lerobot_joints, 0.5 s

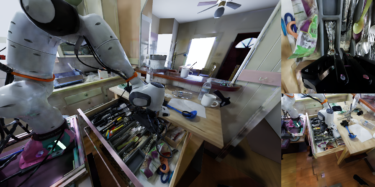R joints -13 26 -21 -125 16 148 -50, 452 -320 -71, -2 -1 -100, -7 100 0, 10. Camera 162 -539 405, 59 67 -46, 76 -65 3
{"j1.pos": -13.0, "j2.pos": 26.4, "j3.pos": -21.2, "j4.pos": -124.7, "j5.pos": 15.9, "j6.pos": 147.9, "j7.pos": -50.1, "grip.pos": 12}

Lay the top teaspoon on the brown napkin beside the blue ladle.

{"j1.pos": -15.0, "j2.pos": 29.7, "j3.pos": -19.1, "j4.pos": -122.6, "j5.pos": 18.2, "j6.pos": 150.0, "j7.pos": -52.5, "grip.pos": 12}
